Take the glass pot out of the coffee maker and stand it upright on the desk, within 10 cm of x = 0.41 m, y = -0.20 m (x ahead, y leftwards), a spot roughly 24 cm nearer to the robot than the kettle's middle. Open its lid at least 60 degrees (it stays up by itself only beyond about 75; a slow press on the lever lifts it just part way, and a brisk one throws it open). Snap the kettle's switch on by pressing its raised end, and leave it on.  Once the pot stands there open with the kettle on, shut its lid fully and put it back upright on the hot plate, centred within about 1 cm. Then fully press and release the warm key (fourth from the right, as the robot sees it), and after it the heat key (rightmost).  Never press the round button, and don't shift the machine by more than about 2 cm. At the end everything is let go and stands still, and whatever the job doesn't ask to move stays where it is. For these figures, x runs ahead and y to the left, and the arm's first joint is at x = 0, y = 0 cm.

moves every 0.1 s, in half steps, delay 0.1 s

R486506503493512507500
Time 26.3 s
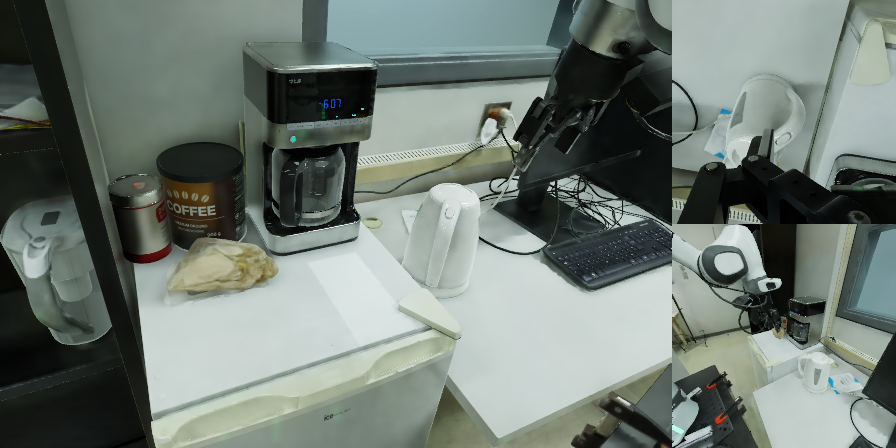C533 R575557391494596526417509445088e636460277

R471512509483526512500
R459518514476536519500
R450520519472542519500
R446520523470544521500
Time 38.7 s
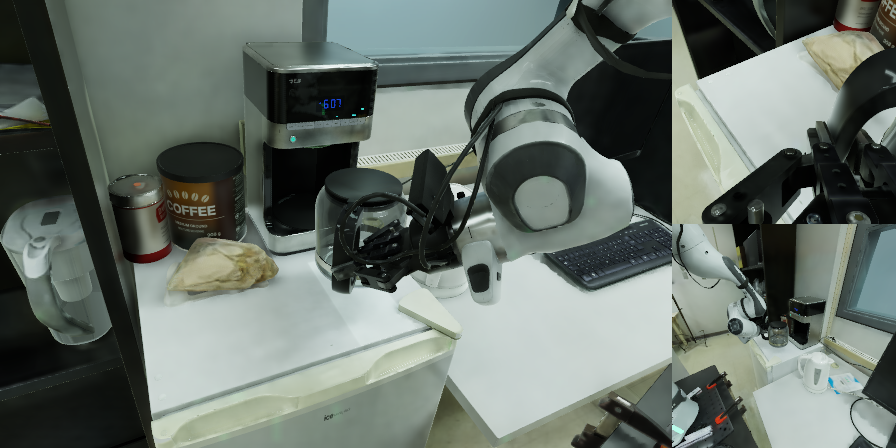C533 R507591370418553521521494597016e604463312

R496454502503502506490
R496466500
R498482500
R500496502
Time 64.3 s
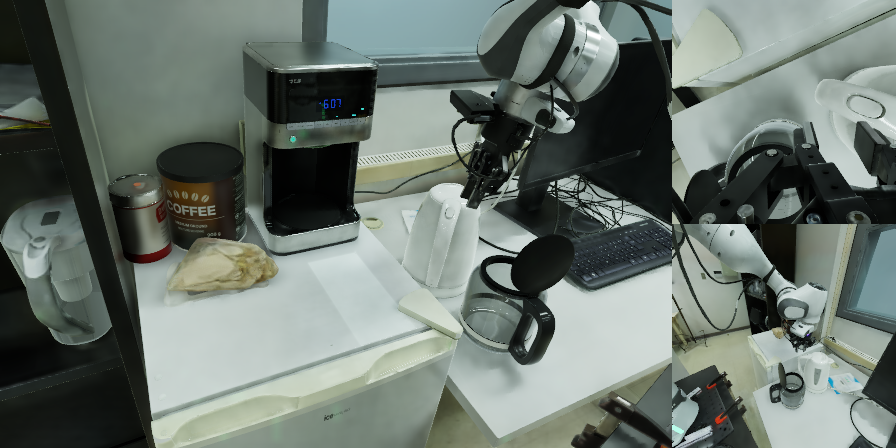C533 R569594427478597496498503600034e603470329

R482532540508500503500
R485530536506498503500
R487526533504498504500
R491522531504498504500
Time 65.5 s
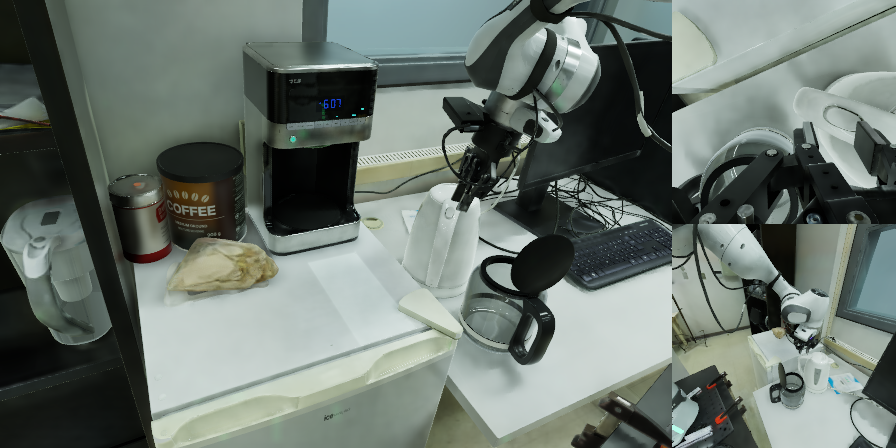C533 R567598433476597499497500600034e600474334

R498494496
R500496496
R502496496
R502496496
R502496496
R502496496
R502496496
R502496496
R496506496
R494516497500498500500
R490524497
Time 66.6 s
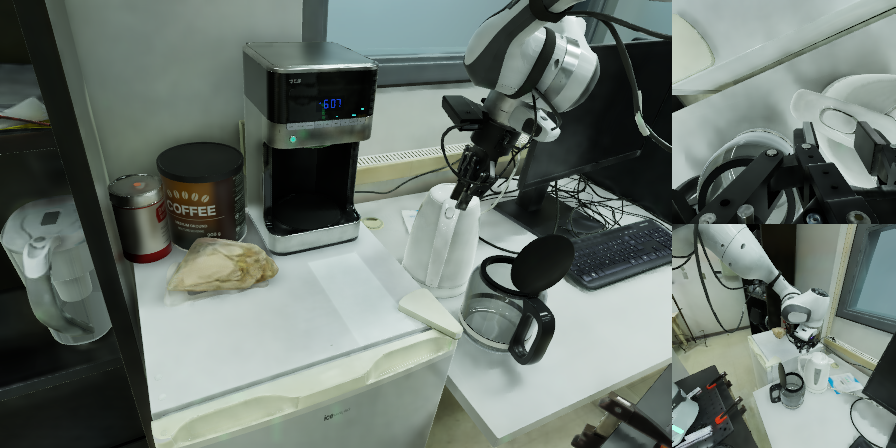C533 R566598433476597499497500600034e600474334

R492526499
R496530500
R500532502
R502534504
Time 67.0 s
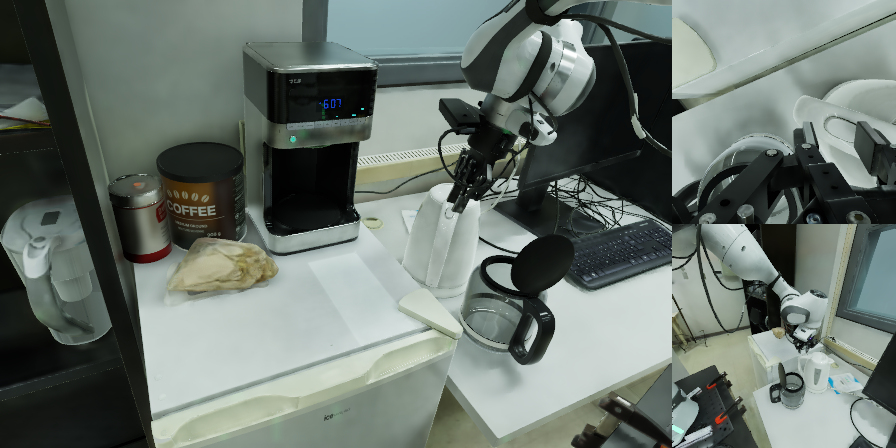C533 R565600432475597499496500600034e600474334

R502534504
R500530504
R500524504
R500520504
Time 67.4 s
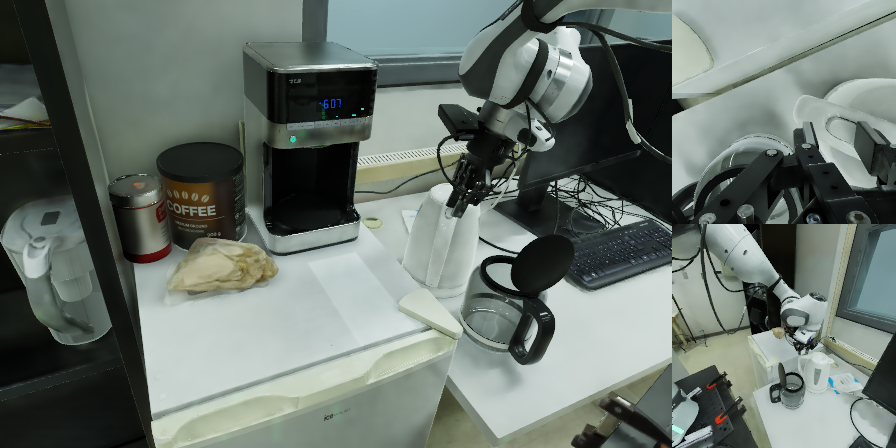C533 R565602432475597499497500600034e599475335

R500520504
R500520504
R500520502
R500518500
R498514498
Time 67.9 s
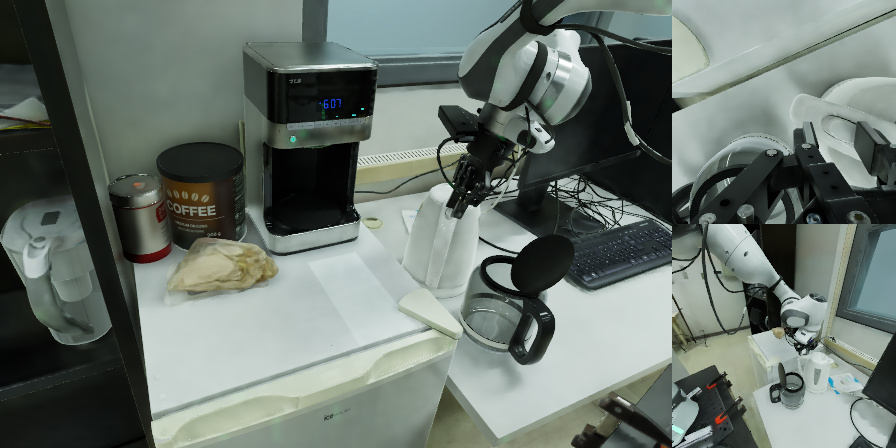C533 R565602433475597500497499600034e599475335

R498514498
R498514498
R498514498
R498514498
R498514498
R498514498
R498514498
R498514498
R498514498
R501484494496498500500
R505452489496498502500
R523438470493496515500
R539424450490494525500
R548422439489494529500
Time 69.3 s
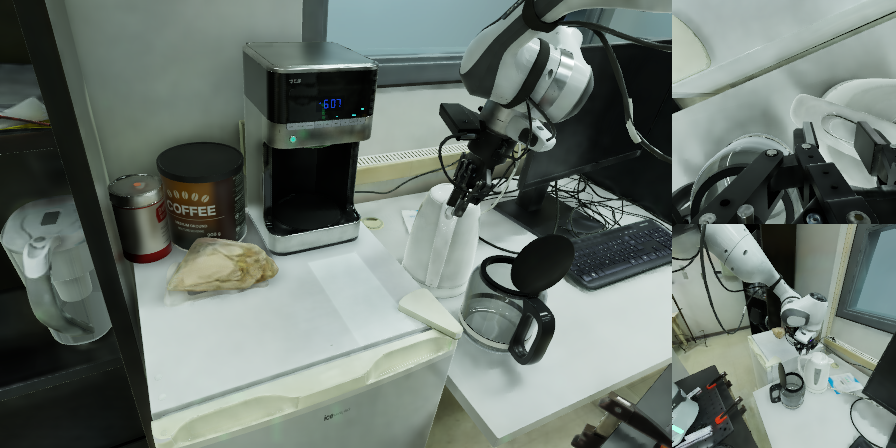C533 R566600432472596499496500600034e602474334

R555422424487494535500
R552424414488492539500
R546430413488492539500
R547430411490492539500
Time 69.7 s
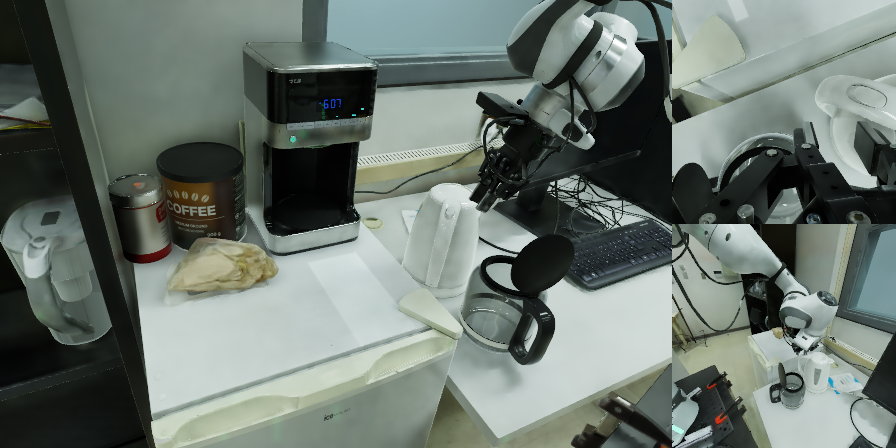C533 R575593424457590493493504600035e610469330

R549430409490492541500
R545434411490492539500
R547440409490492539500
R549448405490494539500
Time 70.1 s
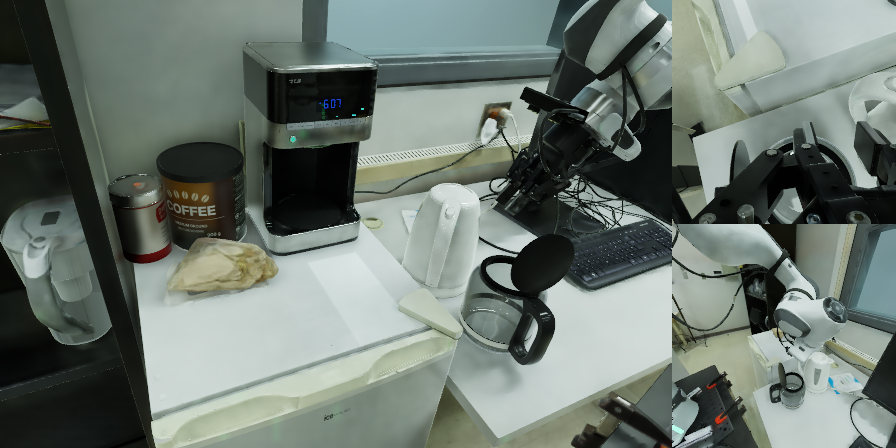C533 R583588414442580487488507599035e618466326

R547454403490494539500
R546460401490494537500
R546466401490494537500
R544468399492494537500
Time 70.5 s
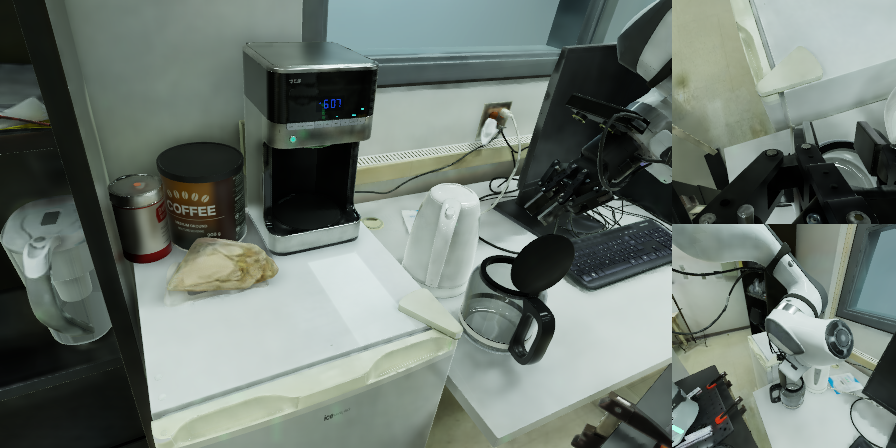C533 R592586402430569481483509598035e623464324

R532470420493496529500
R530474423493496527500
R532476420493496529500
R532478420493496527500
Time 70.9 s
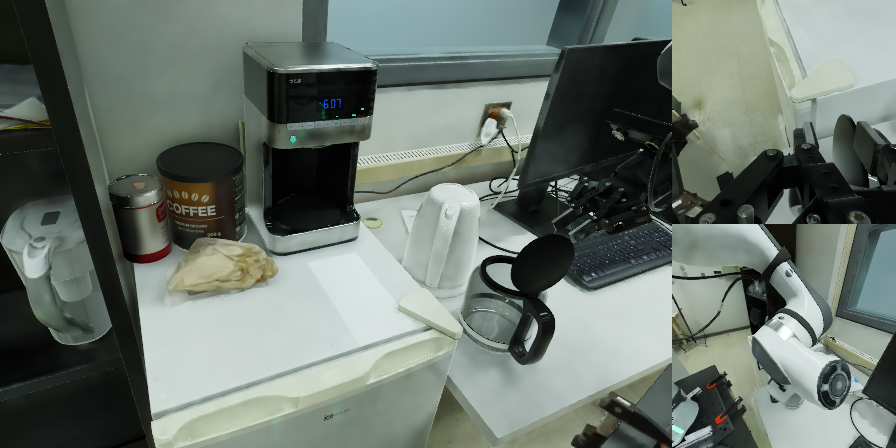C533 R598586392422559478480510597035e627464324

R528506443494498521500
R521532464495498515500
R510554481495498509500
R505568491495496507500
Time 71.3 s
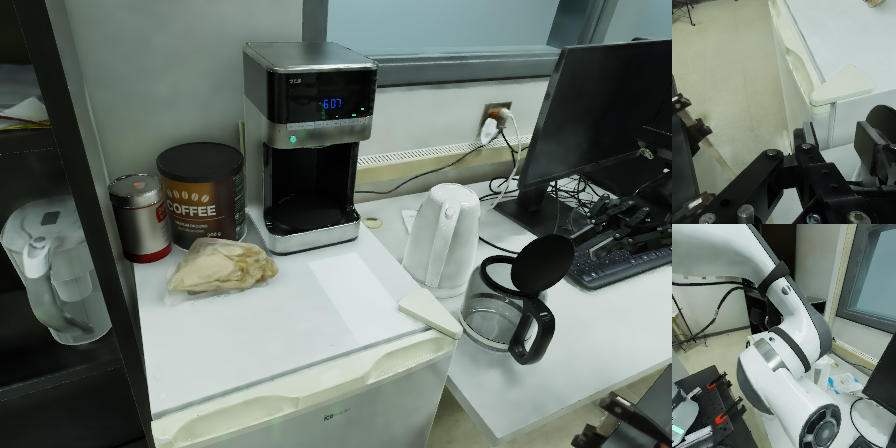C533 R602590385418553478479508597035e627466328

R498562518494496505500
R493552547494496505500
R485530576494498503500
R481512592496496504500
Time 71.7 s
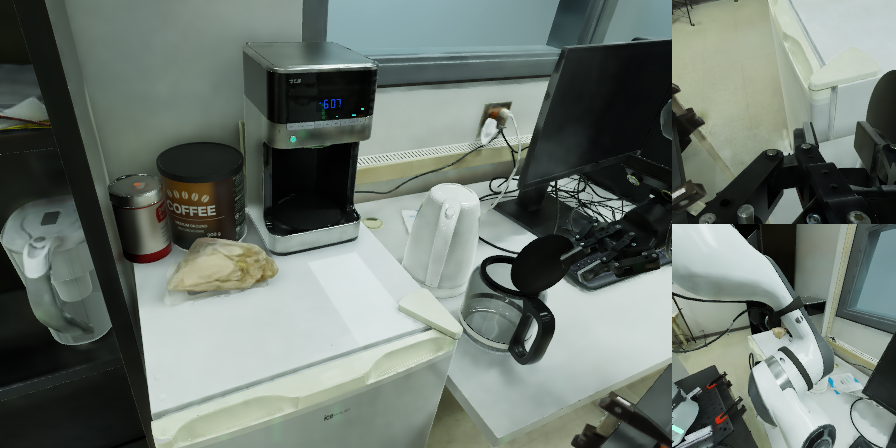C533 R601601389418552478479509597035e625472338

R487496570494496505500
R492490557494498505500
R495486549492500503500
R518496516494500505500
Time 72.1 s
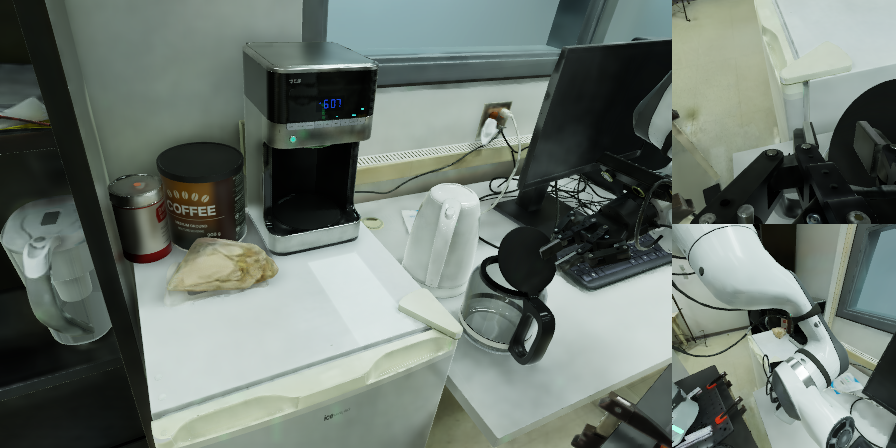C533 R598604399418552477478507597035e623477345

R539506486496498504500
R556516460499498506500
R550510457501496506500
R553514446503494506500
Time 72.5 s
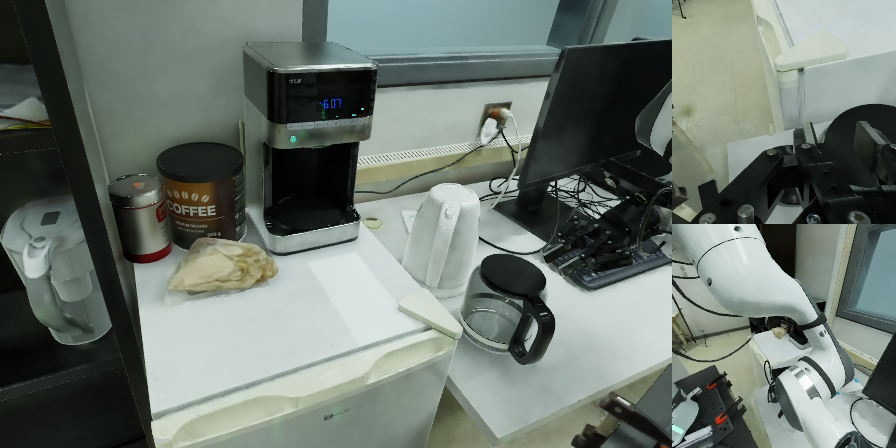C533 R604608398417552479479505598035e624479348

R554516440503492506500
R562522434504492504500
R549512447502492504500
R540528456500494502500
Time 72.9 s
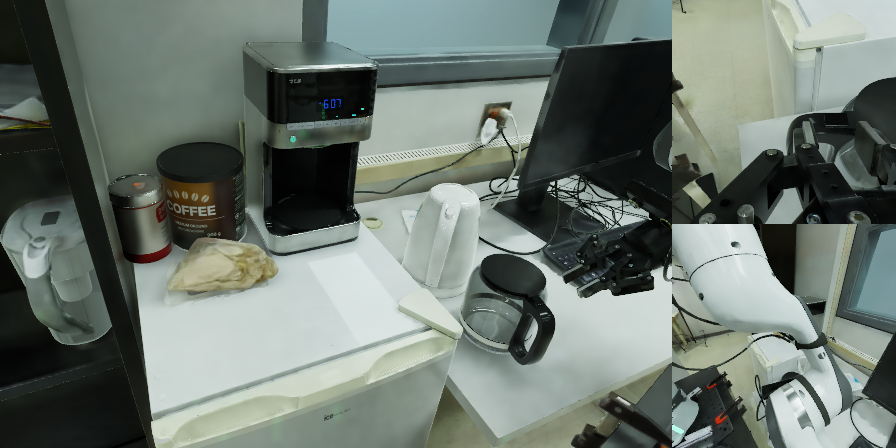C533 R611614391416551480477501597035e627482351

R530542463500494502500
R527554465500494500500
R518560474498494500500
R511556489
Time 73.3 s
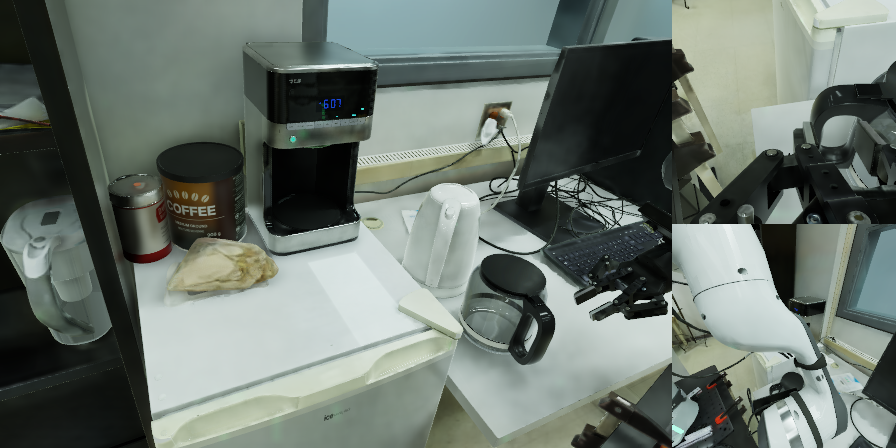C533 R615622386416550479476499597035e629486354

R504546502
R503536508
R505528510
R505520510
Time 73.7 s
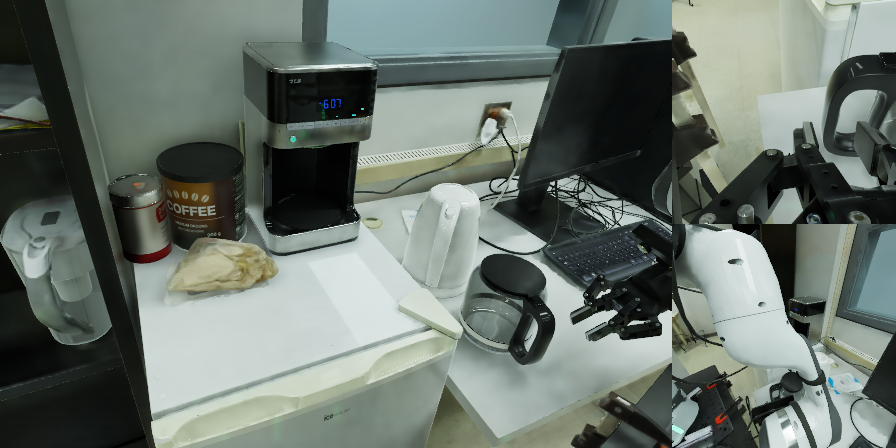C533 R615630384416550478475500597035e629492359

R507514511
R507510509
R507510509
R507510509
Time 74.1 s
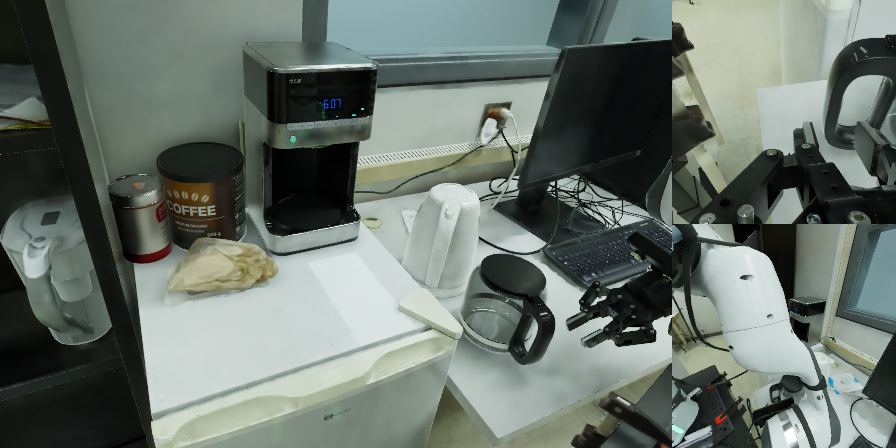C533 R615633384416550478474500597035e629495361

R507506509
R507500509
R507496509
R507492509
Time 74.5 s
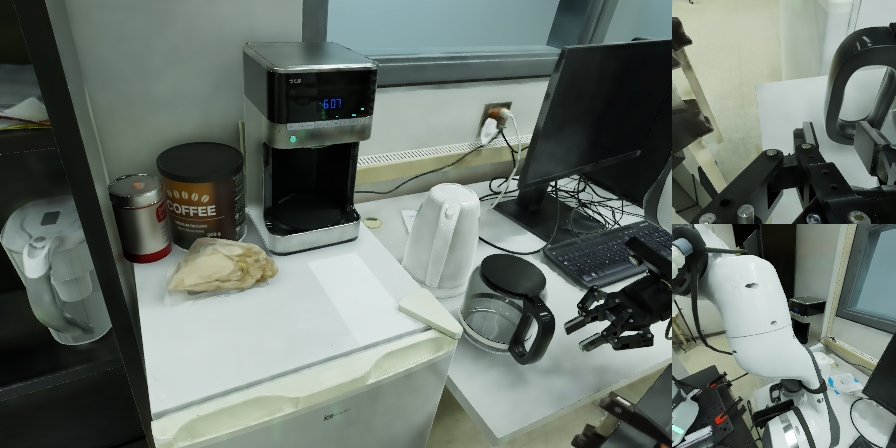C533 R615635385416550478474500597035e630496362

R507490509
R505490506
R504492502
R502492500
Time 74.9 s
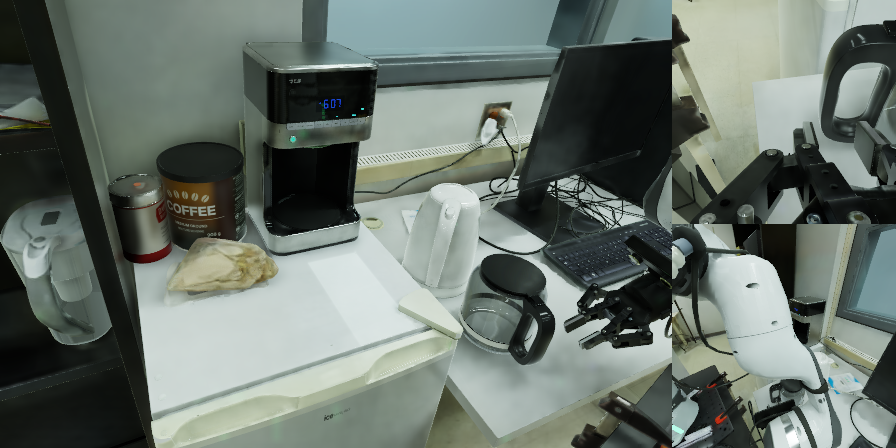C533 R615635386416550478474499597035e630496362

R502492498
R502492498
R502492498
R502492496
R502494496
R502496496
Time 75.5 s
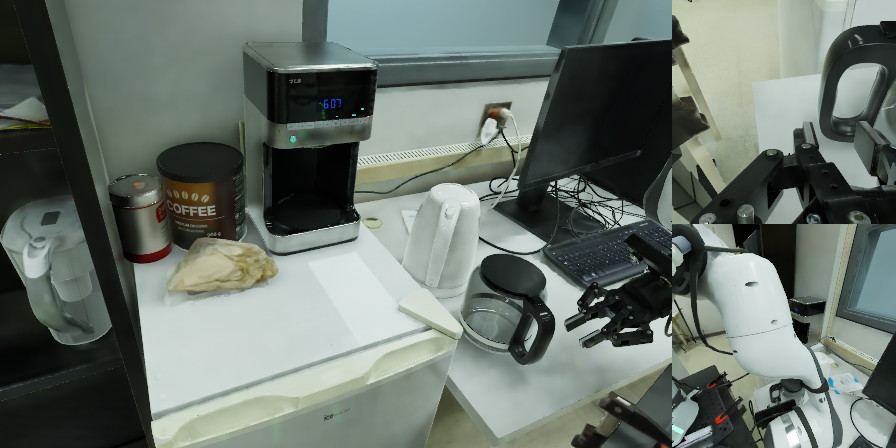C533 R615634386416550478474500597035e630496362

R500496496
R500498496
R500498496
hold
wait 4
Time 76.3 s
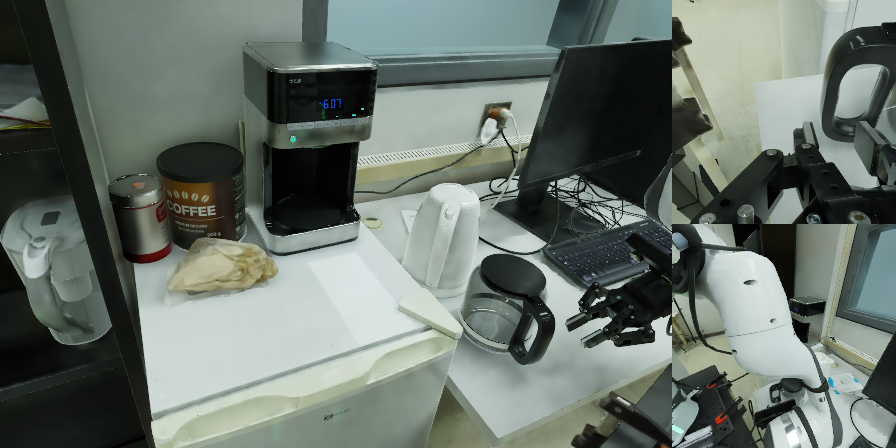C533 R615634385416550478474501597035e630496361

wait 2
R474516497504500502500
R453528495506498501500
R449532495506498501500
R445538495508498499500
R449540497508500499500
R454540499508500499500
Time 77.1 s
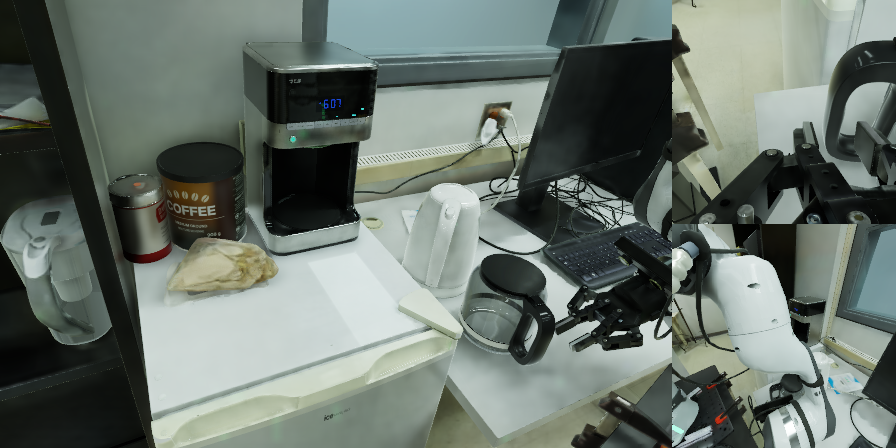C533 R608635384416549477473500596035e628496362

R466536499508500497500
R472536501508502497500
R476534500508502497500
R476534500508502497500
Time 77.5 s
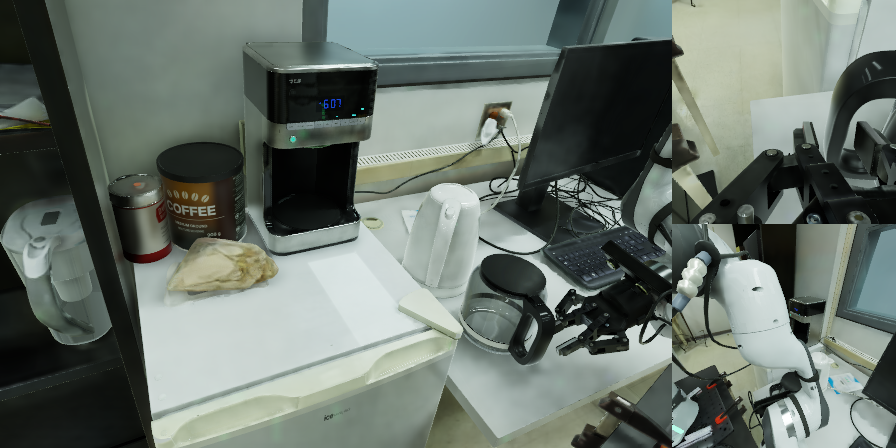C533 R603637383416549477473500596035e626496362

R476532500506500497500
R476532502506500497500
R476532502506500497500
R478534502506502497500
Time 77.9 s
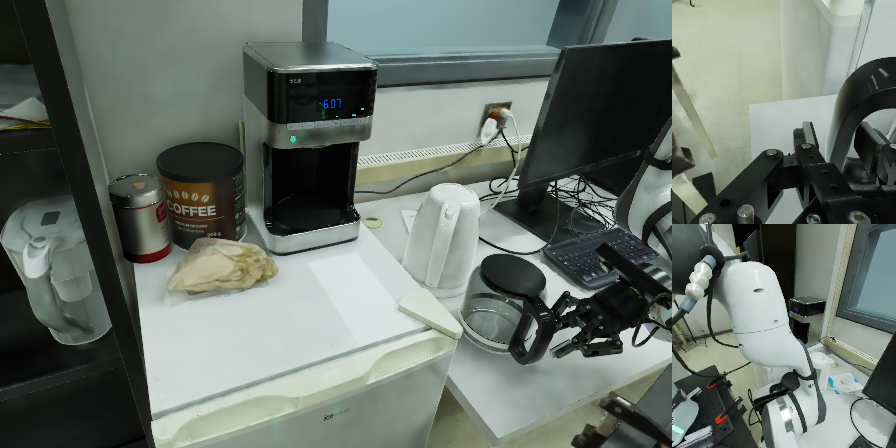C533 R601638382416549477473499596035e626496362

R484532504506502497500
R488530503506502497500
R492530505506502497500
R494528505506500497500
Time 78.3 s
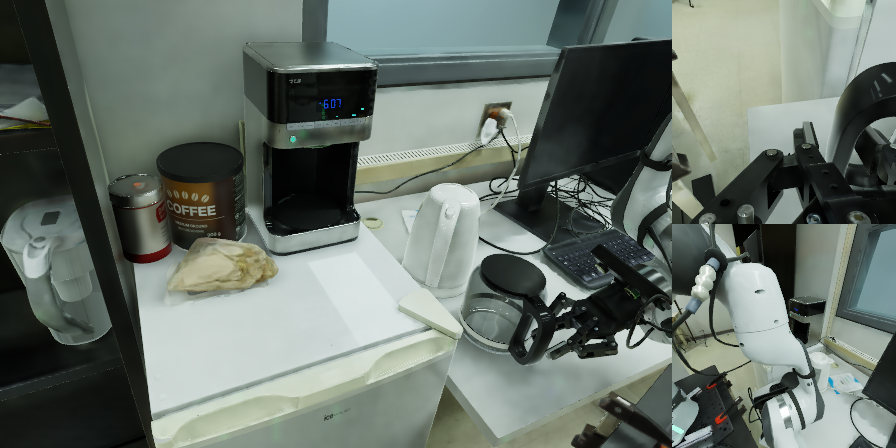C533 R599638382416549477473500596035e625496362

R494528505506500497500
R494528505506500497500
R494526505
R496518502
R498510504
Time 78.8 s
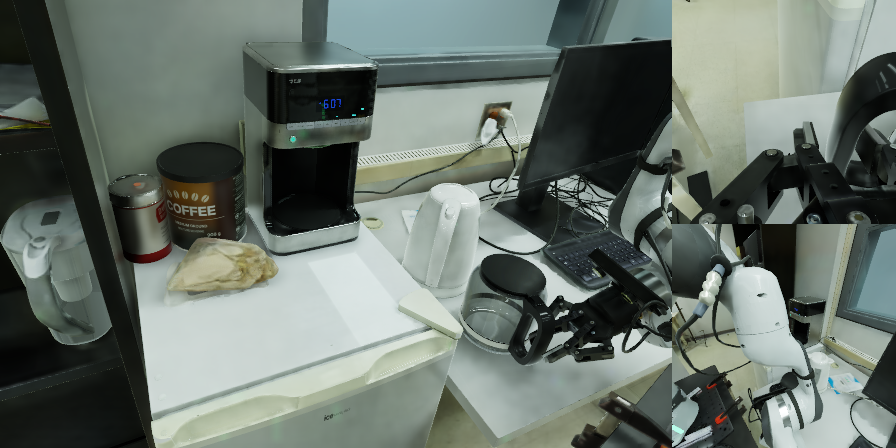C533 R599641382416550478473498596035e624497363

R501504508
R501500508
R501498506
hold
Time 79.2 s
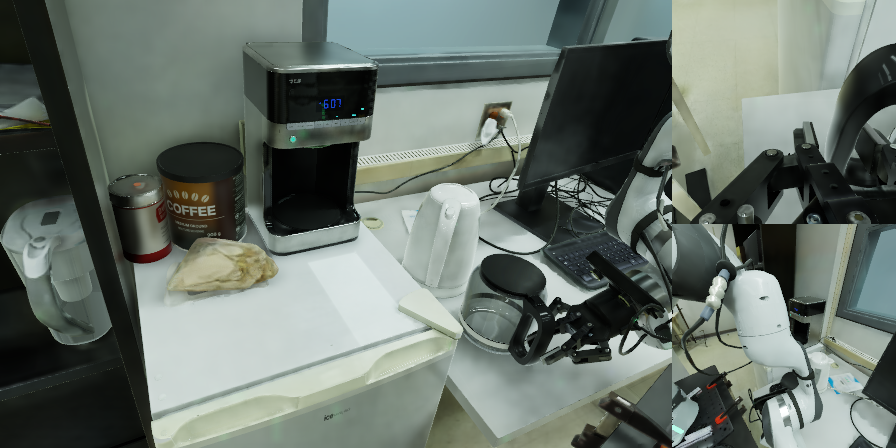C533 R599642383416550478473497596035e624498363

hold
hold
hold
R500498498500502500466
R500498498500502500466
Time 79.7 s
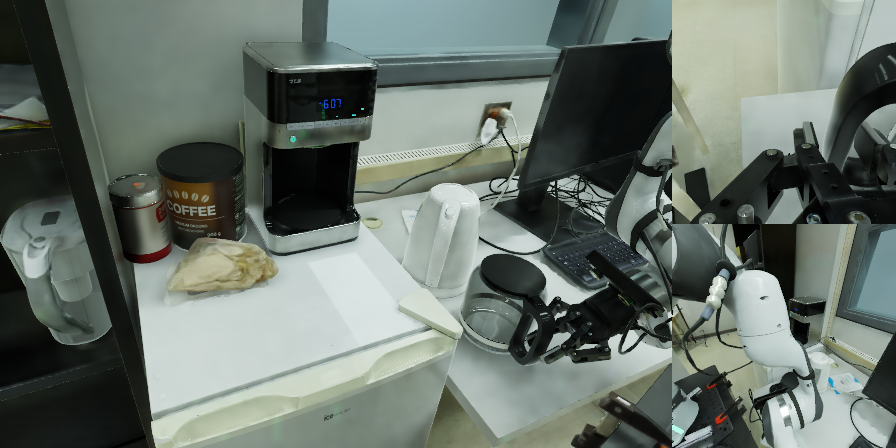C533 R599642383416550478473497596031e624498363

R500498498500502500470
R500498498500500500479
R500498498500500500485
R500498498500500500485
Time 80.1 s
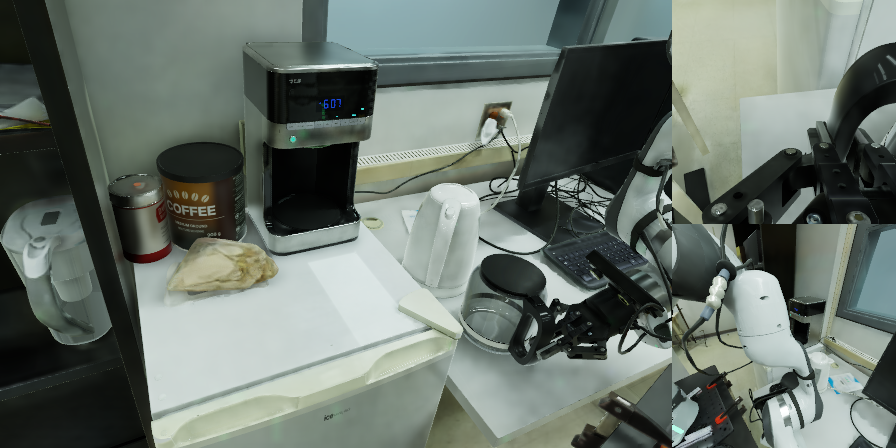C533 R599642383416550478473497596015e624497362

R500498498500500500485
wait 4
R500470498504500502490
R500442496506500503490
R487400491506504503490
R473358487506506503490
R460324484506508503490
R465344489508506503490
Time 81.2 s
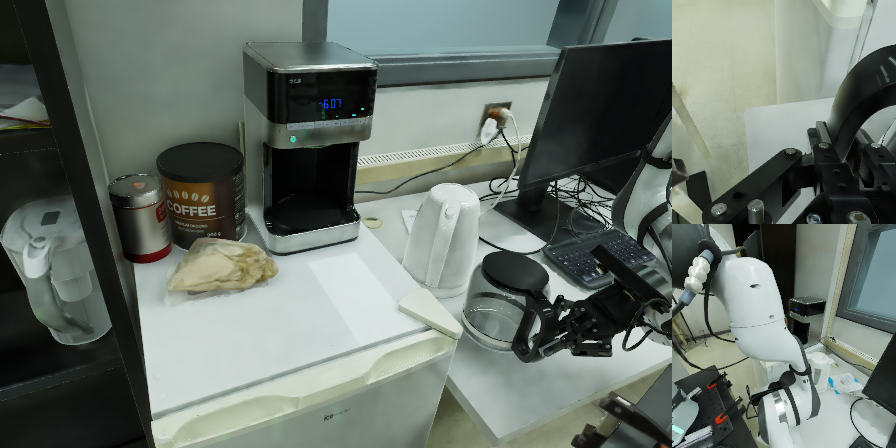C533 R597633381416551481476497597015e624490357

R458336486508506503490
R449340477507506505490
R437336468505510506490
R449366473505506506490
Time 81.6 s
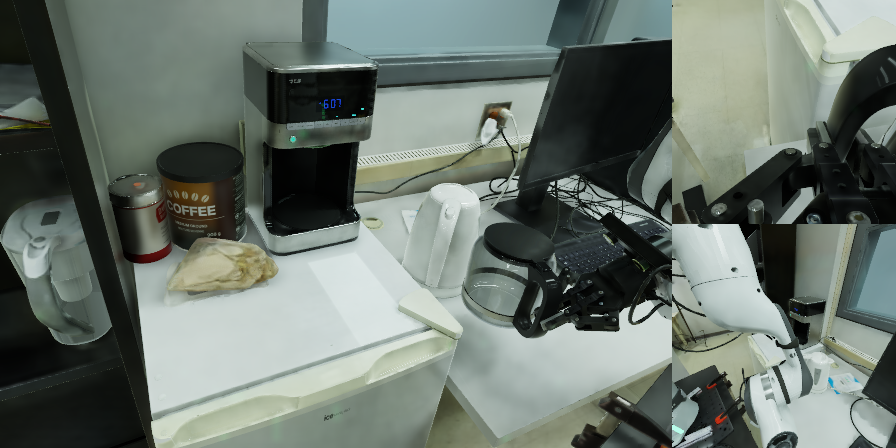C533 R591617378416552485481496598015e624476343

R435372468507510505490
R420374464507514505490
R410384465507518505490
R402388464507518505490
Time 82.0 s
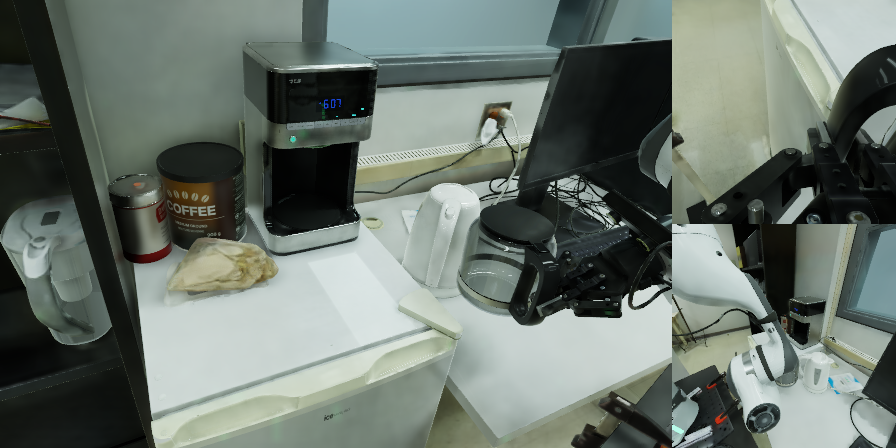C533 R582605372415552490486497599015e624466327

R404394465507516507490
R428410479509512507490
R428416487509512507490
R423418494509516507490
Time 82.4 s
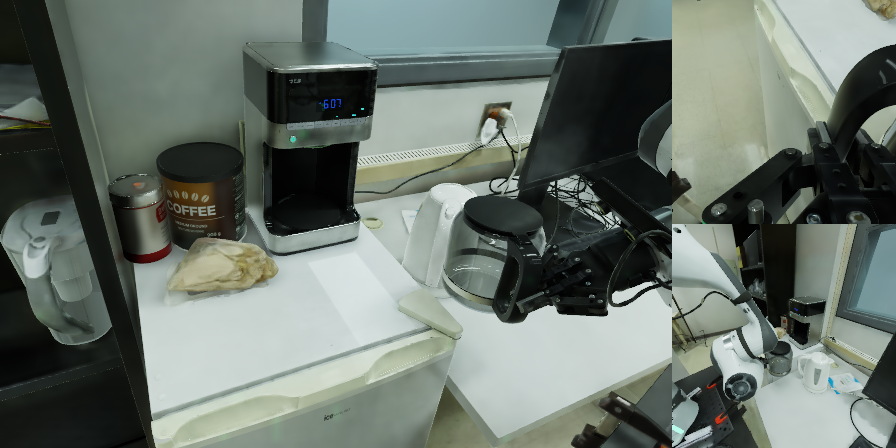C533 R572599366415553494491497600015e625461313

R411418493509516509490
R397422496509514509490
R391426499509514509490
R392430507507514509490
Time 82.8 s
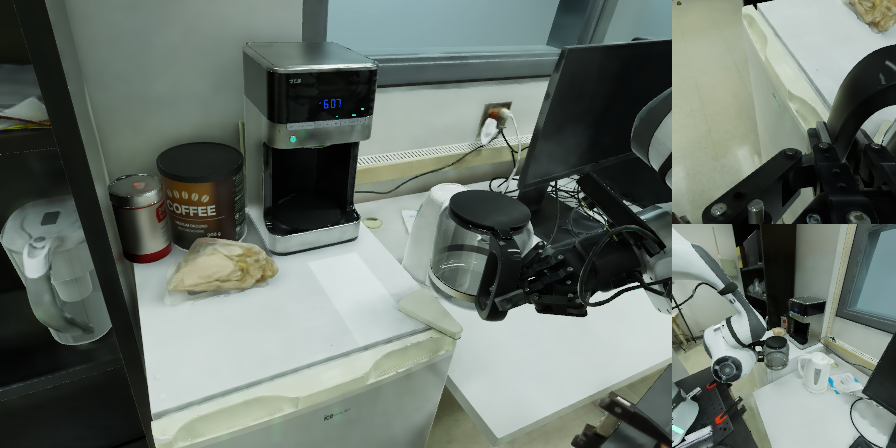C533 R559595362416554502500497600015e625459303

R389440517507512509490
R388448527507512509490
R383456536509512509490
R405456540509508509490
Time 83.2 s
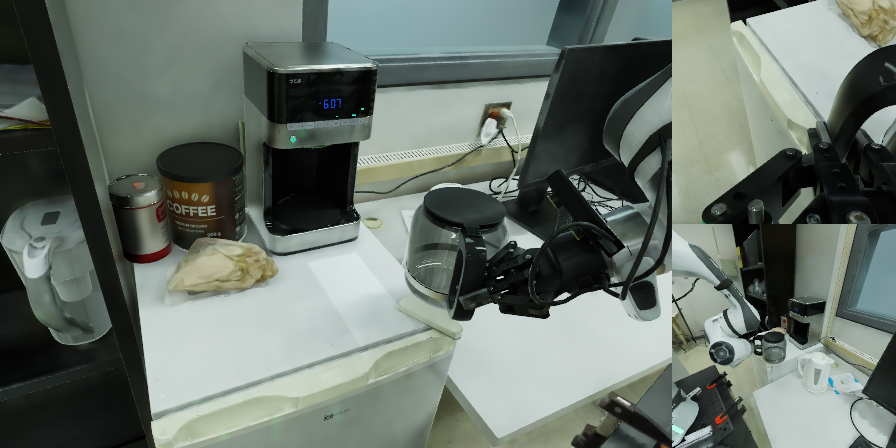C533 R547593361416554508508497600015e622458301

R402464544509506509490
R394470549509506509490
R383474554511508509490
R396474547511504509490
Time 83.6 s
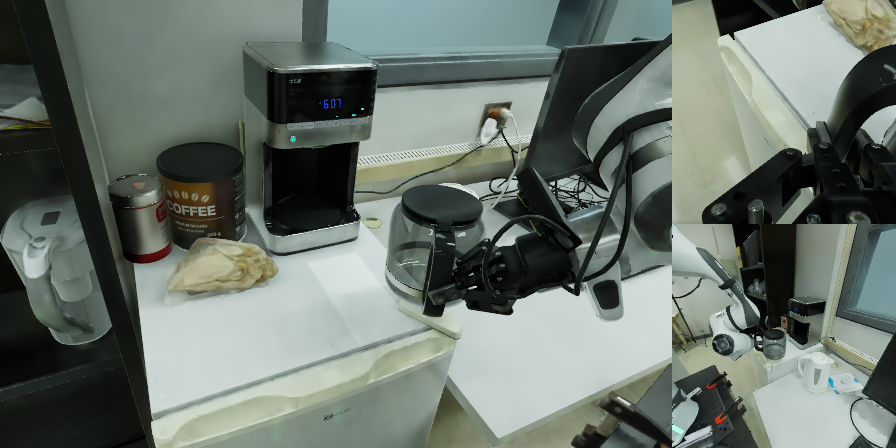C533 R537594362417554512513498599015e618459303

R390476547511504509490
R386478550513504507490
R375478553513506507490
R392474547513504507490
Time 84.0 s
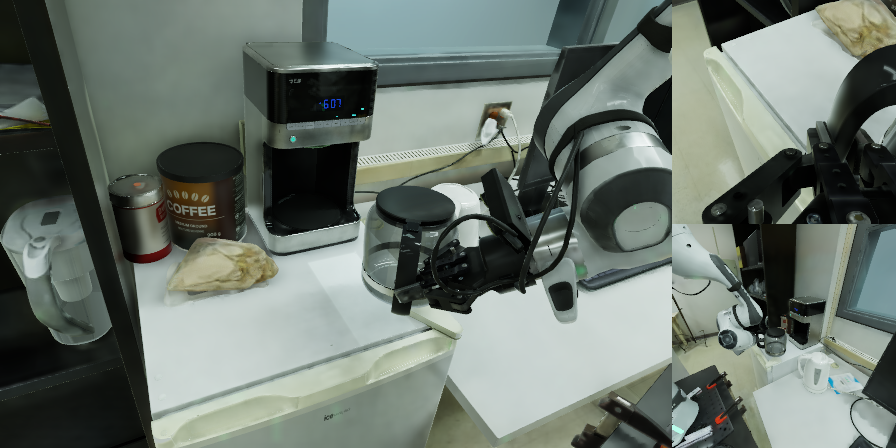C533 R526596365418554516518498598015e611461308

R389474553513504509490
R390474561513504509490
R386474568513506509490
R403472560513504507490
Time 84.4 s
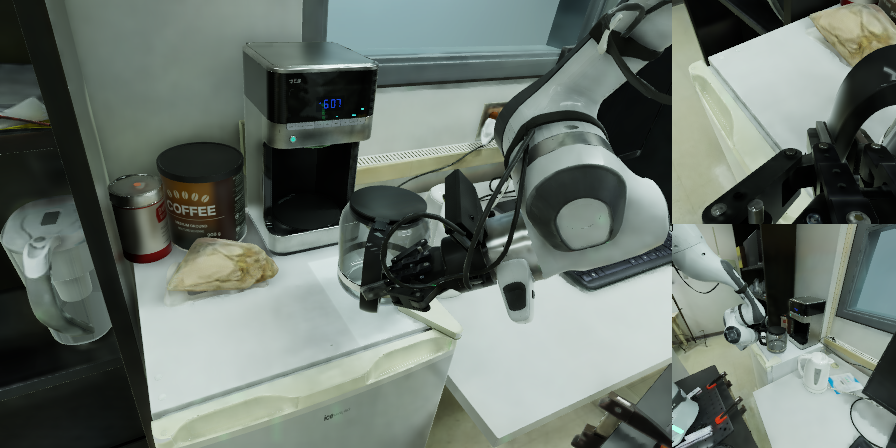C533 R515598368418554519521498598015e605464314

R416470565513502507490
R428468567513500507490
R435464571513500509490
R440462568513500509490
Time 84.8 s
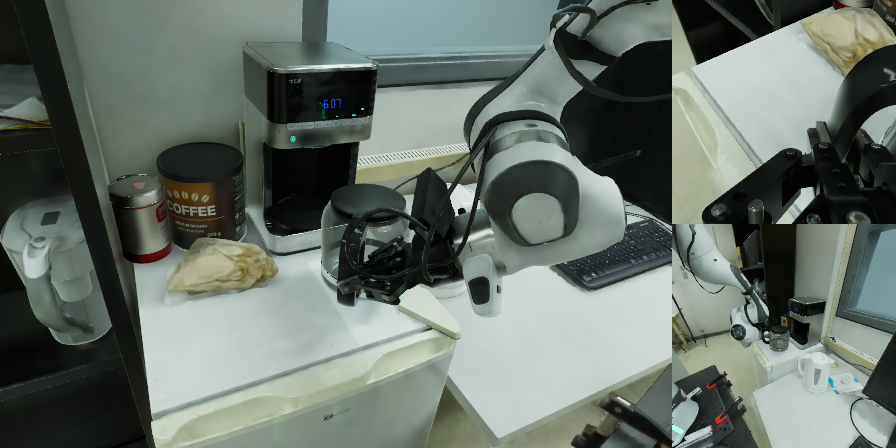C533 R509599372419554520523498597015e600466318

R446462566513500509490
R452462561513500509490
R456460559513500507490
R455458557513500507490
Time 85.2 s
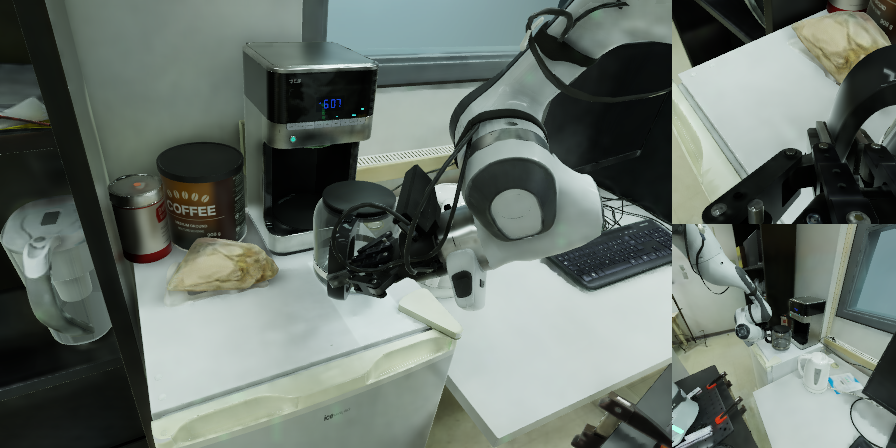C533 R506600376419554521524498597015e598468321

R455456557513500509490
R455456555511500509490
R461456550511500509490
R464456544511500509490
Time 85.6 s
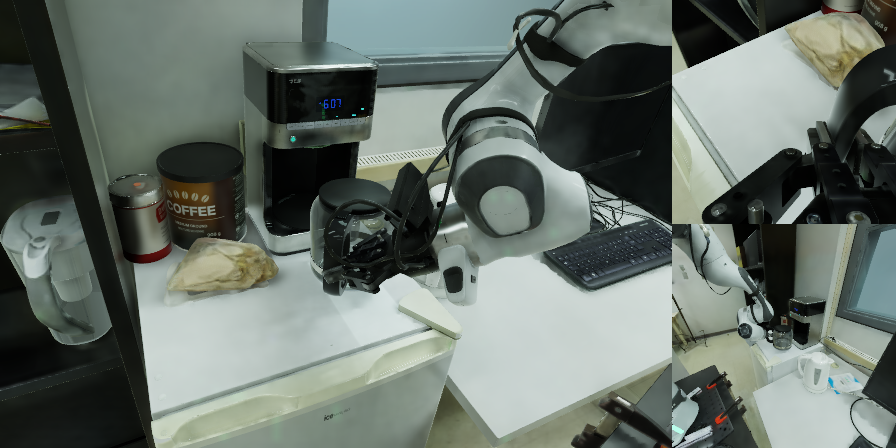C533 R504601379419554522524497597015e597469322

R466456540511498509490
R468454537511498509490
R468452537511498509490
R468452537511498509490
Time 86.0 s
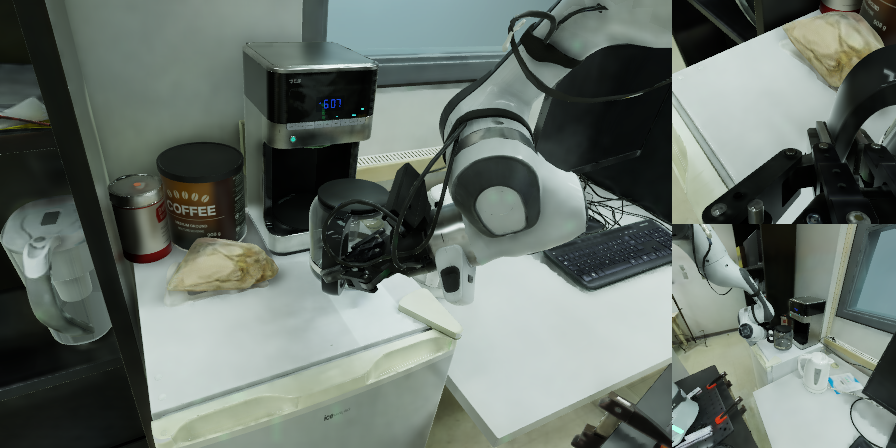C533 R503601380419554522524497597015e596470323

R473456531511498507490
R482468520509498505490
R492484505504498504490
R500494496
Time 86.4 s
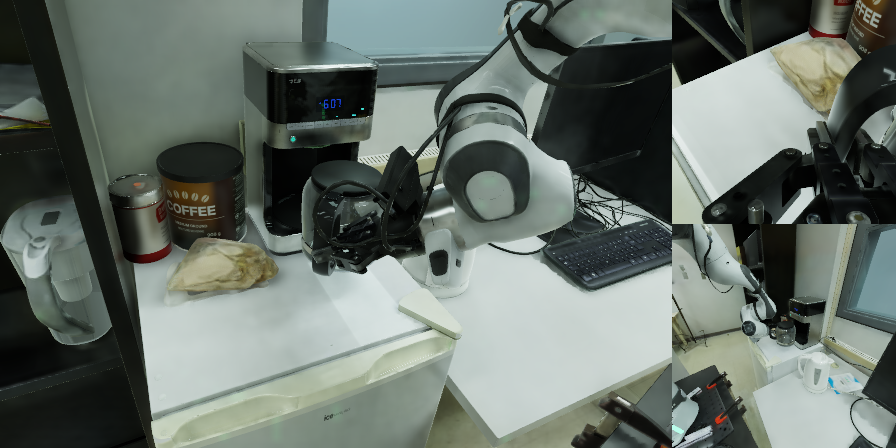C533 R500596385417551524525494597015e596470323

R503498492
R503498492
R503498492
R503498492
R501496492
R501496494
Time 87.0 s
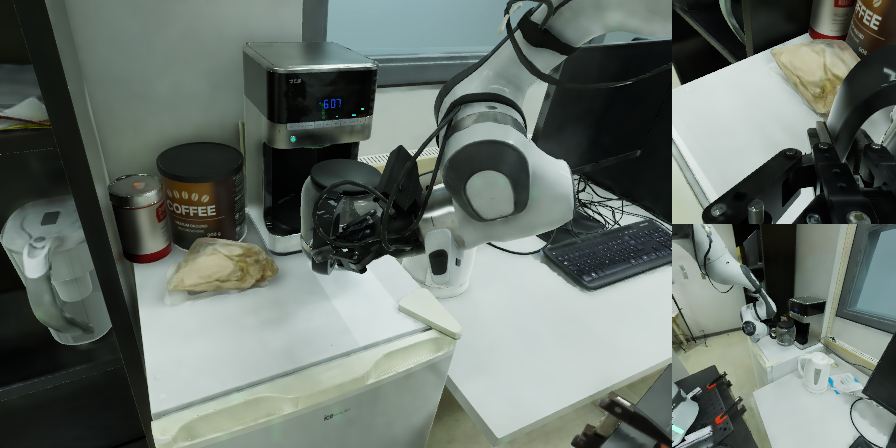C533 R500596384417551524524494597015e596470323

R502494498
R500496500
hold
hold
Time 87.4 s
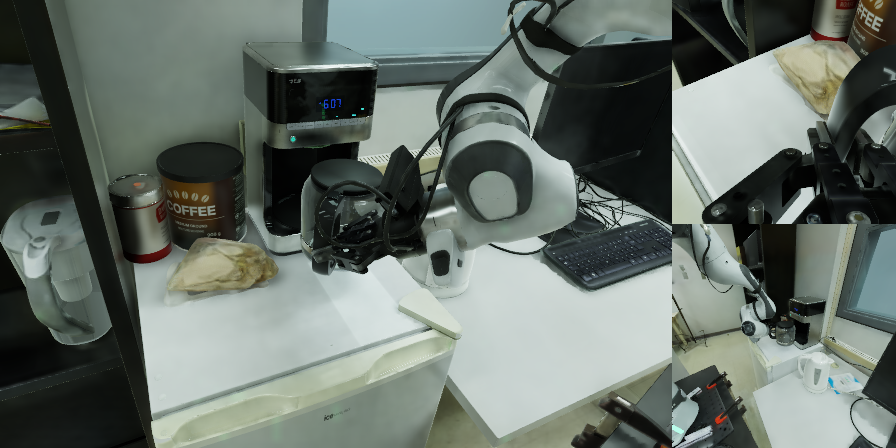C533 R500595384417550524524494597015e597469322

hold
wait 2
R490502521
R478502544
R467502568
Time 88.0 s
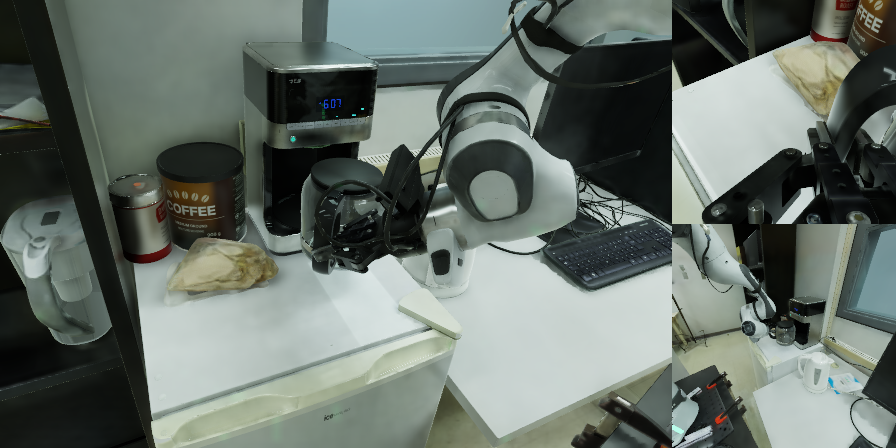C533 R500595385417550524523493597015e596470323

R456506587
R451514595
R450522601496504496490
R447524610496504496490
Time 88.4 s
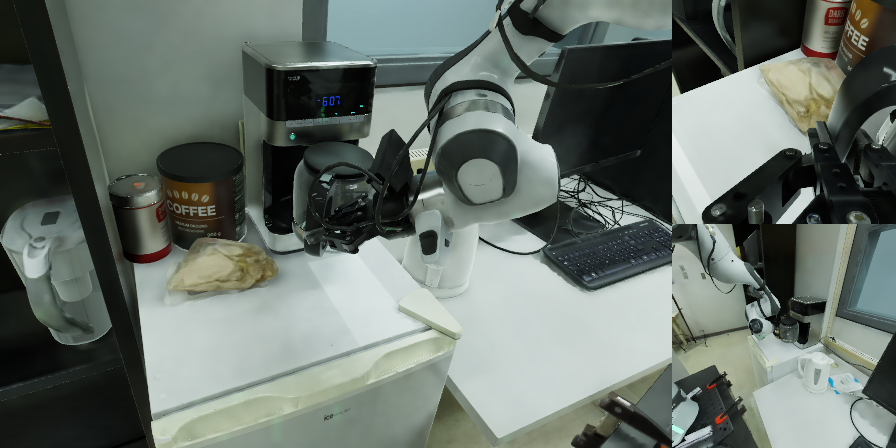C533 R495592393415548523522492597015e595471325

R445524618495506494490
R500500500500500500490
R500500500
R507506491
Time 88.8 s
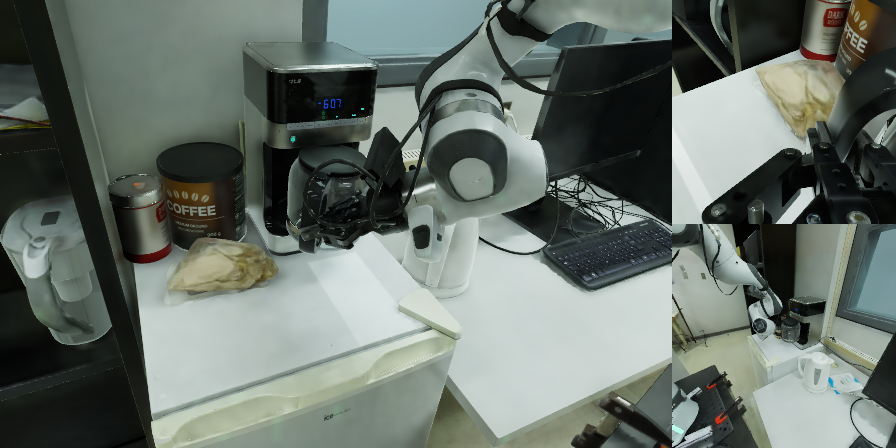C533 R495593393415549521520493598016e594473326

R504502496
hold
R500496502
hold
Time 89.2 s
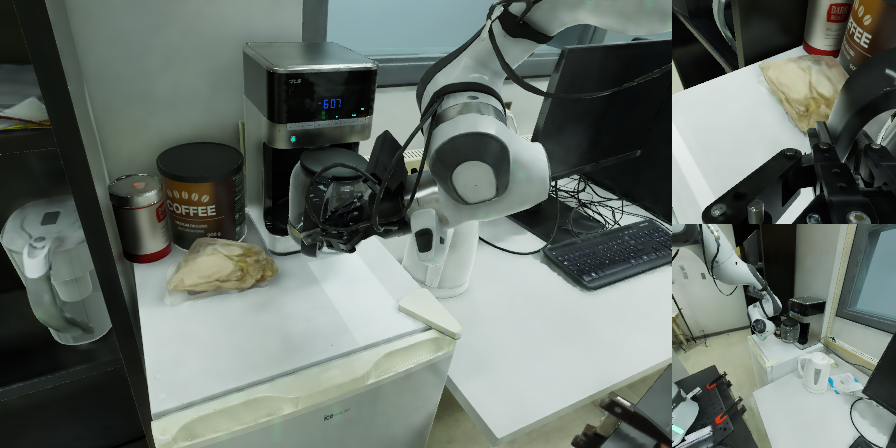C533 R495593393415549521520493598016e594472326

hold
hold
hold
hold
